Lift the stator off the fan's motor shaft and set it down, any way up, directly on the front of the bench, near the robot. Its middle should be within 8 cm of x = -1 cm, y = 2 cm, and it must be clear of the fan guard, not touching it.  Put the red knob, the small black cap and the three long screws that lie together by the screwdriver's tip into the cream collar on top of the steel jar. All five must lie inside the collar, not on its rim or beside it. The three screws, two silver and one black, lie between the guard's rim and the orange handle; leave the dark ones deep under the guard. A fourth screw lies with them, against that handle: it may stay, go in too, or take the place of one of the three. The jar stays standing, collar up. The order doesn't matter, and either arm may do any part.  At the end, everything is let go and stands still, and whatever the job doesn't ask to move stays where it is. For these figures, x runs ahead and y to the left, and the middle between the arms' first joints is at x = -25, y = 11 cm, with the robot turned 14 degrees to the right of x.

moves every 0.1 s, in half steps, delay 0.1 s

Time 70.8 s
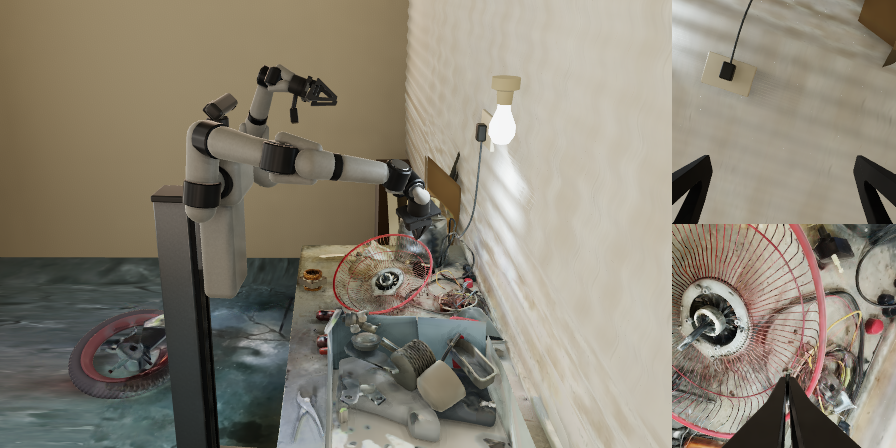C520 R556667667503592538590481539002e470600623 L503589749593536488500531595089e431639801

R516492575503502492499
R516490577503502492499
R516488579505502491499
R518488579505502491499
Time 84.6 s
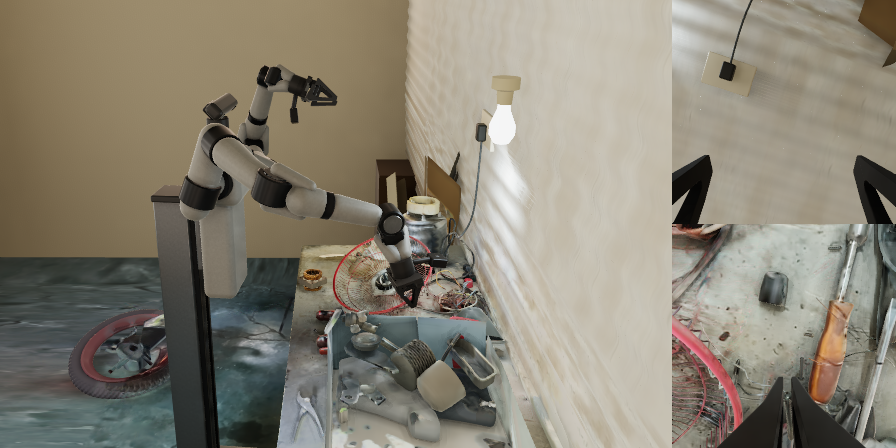C520 R551697627528596509523503403005e466615611 L503589749593536488500531595089e431639801

R493404509491466489496
R498412522491468487496
R500440542493468491496
R503458552493470493496
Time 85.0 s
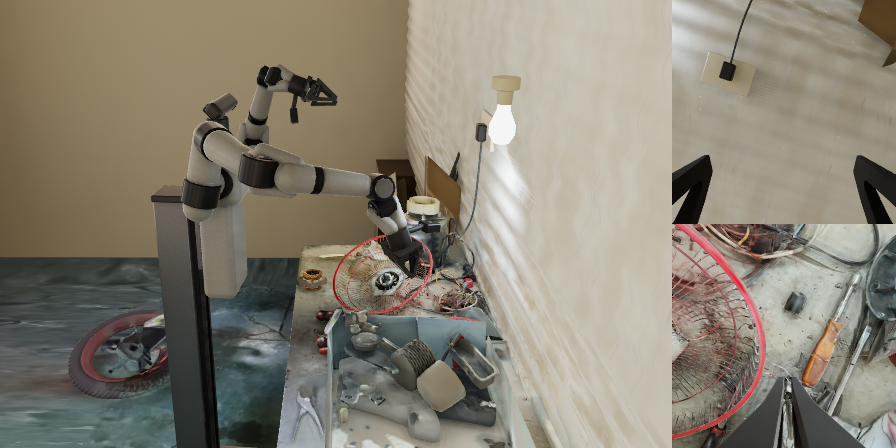C520 R550678630533593513544496411005e459603609 L503589749593536488500531595089e431639801

R508470557493472491496
R509476569495472490496
R511482571495472492496
R513488571495474492496
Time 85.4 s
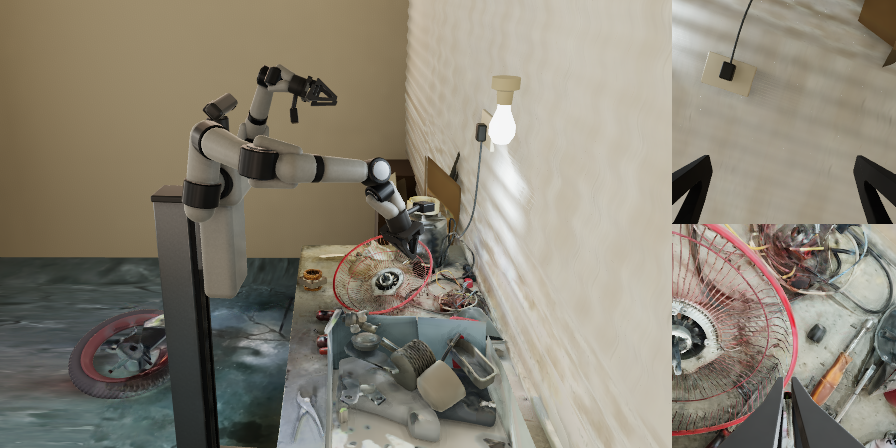C520 R551671642536592517561491421005e459600611 L503589749593536488500531595089e431639801

R513490571495474490496
R512492573495474492496
R511494571495476492496
R514494573495476490496
